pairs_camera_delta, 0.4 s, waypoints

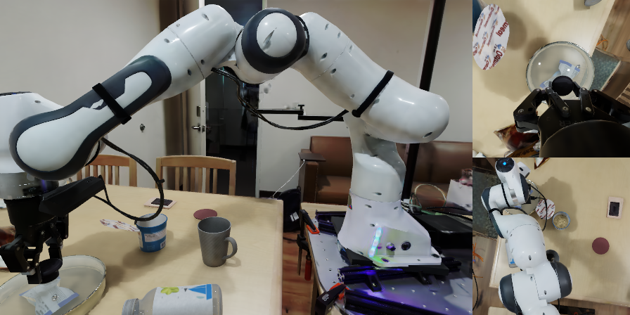R -389 228 491, -1 97 24, 2 24 -97, 55. Camera 416, 2 -97 -23

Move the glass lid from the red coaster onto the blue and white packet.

position x=-7 y=+14 z=+3 rotation rx=-0.1 ry=-0.1 rz=+0.3 grip=-41
